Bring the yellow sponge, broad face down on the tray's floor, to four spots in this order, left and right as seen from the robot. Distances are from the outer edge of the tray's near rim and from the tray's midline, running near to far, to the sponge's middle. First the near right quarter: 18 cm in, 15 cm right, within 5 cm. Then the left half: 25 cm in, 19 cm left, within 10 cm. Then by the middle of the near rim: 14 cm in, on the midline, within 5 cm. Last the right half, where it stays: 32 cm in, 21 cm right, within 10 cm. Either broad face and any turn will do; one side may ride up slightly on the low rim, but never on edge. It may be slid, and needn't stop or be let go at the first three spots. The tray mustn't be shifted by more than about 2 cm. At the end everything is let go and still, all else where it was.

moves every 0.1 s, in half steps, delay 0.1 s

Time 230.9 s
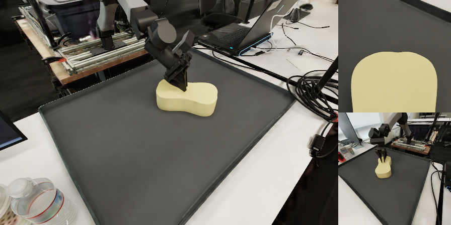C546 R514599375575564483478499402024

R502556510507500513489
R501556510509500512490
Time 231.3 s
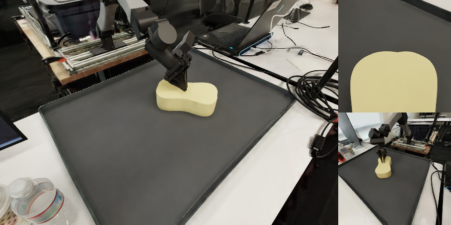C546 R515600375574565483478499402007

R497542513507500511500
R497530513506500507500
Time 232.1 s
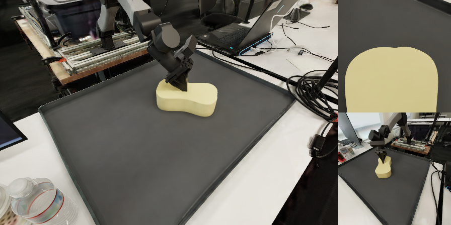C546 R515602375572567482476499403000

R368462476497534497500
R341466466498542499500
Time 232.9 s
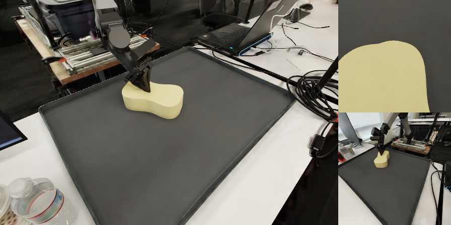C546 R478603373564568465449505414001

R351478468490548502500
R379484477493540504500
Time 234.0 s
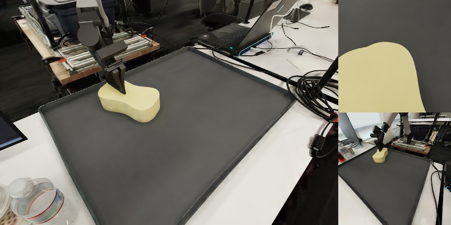C546 R457603370555569452431504428001

R488494495
R504496499
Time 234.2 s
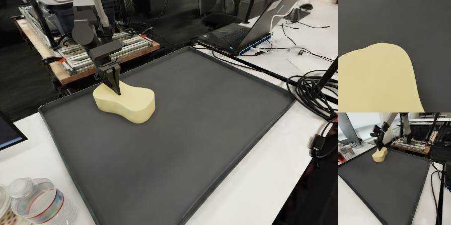C546 R453603370551569449428502430001

R510494498
R510494499
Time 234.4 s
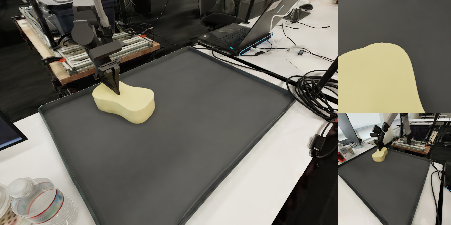C546 R453603370551569449428502431001

R508494498
R508494498
R508494498
R508494498
R508494498
R508496498
R508496498
R503490514506498500500
R501486527515498502500
R502466522511498501500
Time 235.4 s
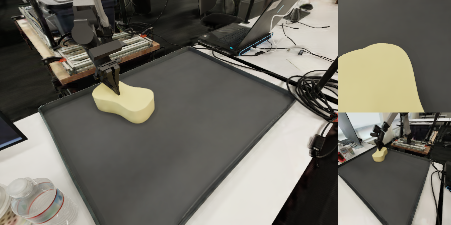C546 R453602370551569449428502431001

R502450516509498502500
R504444507504498499500
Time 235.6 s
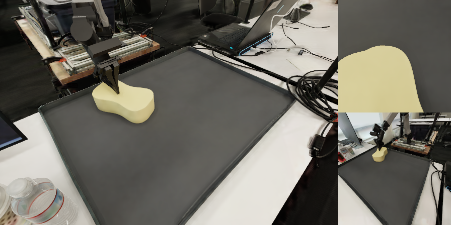C546 R453600370550570449428502431001

R509436494498496499500
R517438496493486496500
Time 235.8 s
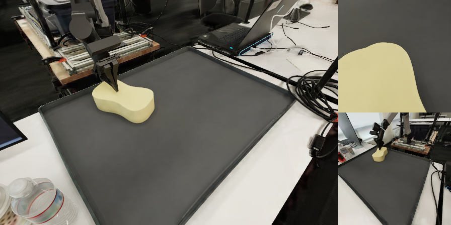C546 R452598371549572451427503432001

R525444502493476496500
R526458522495458495540
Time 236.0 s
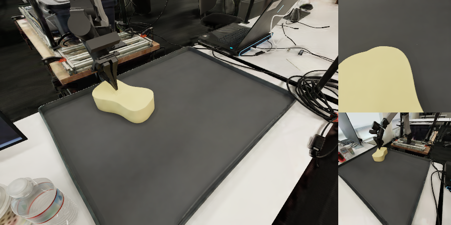C546 R452596371549572451428502431001

R530470536496444493540
R521474534498442490540
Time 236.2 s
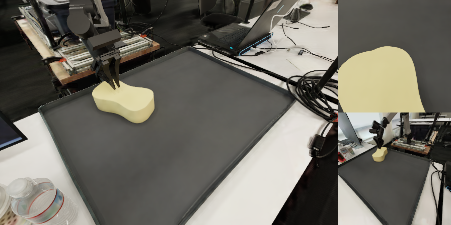C546 R453595372552572454433501426025

R509474527498444490538
R500472506495456489525
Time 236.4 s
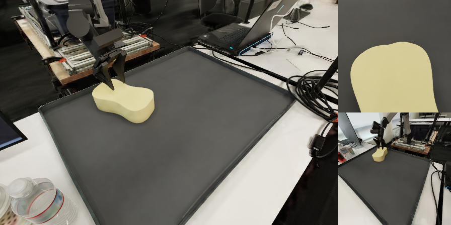C546 R453596375557572462443502418057

R500478494495466489508
R505490488499476490500
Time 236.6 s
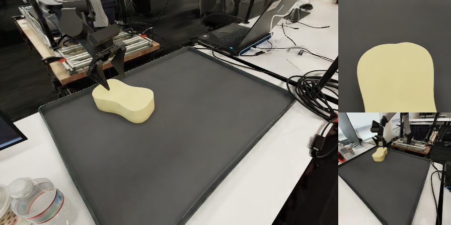C546 R451593375561571465450500413075

R509500487502482491500
R512506491504488493500
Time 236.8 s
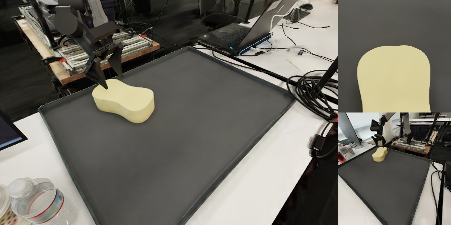C546 R451592374563570466453499412074

R511506495504490493500
R512502497504492491500
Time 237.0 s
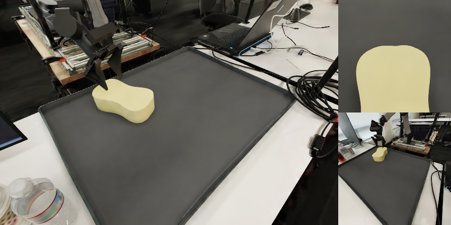C546 R451592374563570467455499411074

R513500495504492491500
R513500495504492491500
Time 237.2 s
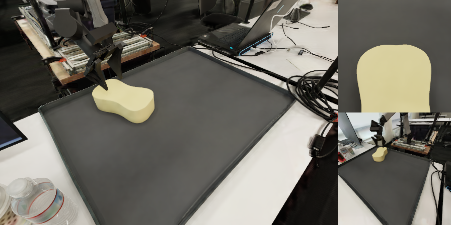C546 R450592374563570467455499411074

R513500495504492491500
R512502497504494493500
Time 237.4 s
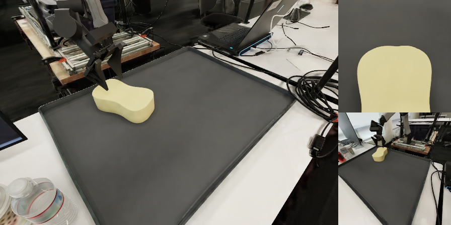C546 R451592373564570468456500410074

R508500500503496495500
R504500501
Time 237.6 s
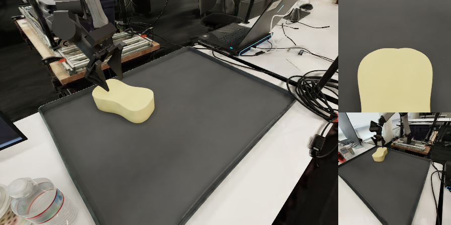C546 R452593373566569470457502410074

hold
hold
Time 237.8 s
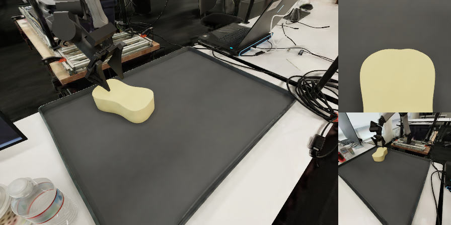C546 R452593373567568471458502409074

hold
hold
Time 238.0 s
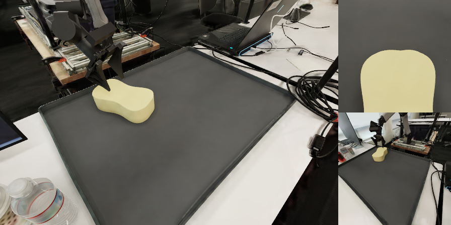C546 R452593373567568471458502409074

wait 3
R511516493
R524534488
R526556487
R524568488
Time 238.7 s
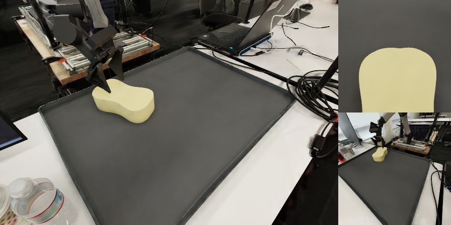C546 R453595373567569472458503409074

R522568496
R517568504
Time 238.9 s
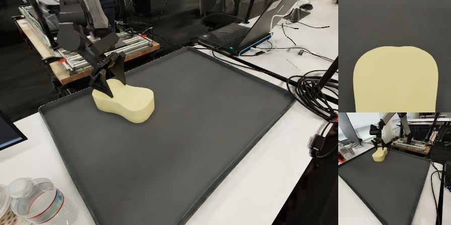C546 R454600372567568472459503409074

R514556505
R514550507
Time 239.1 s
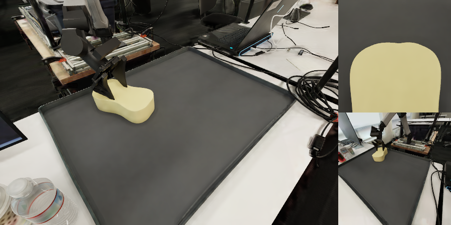C546 R454603372568568471458502409074

R514544507500502502495
R513542509500500502495
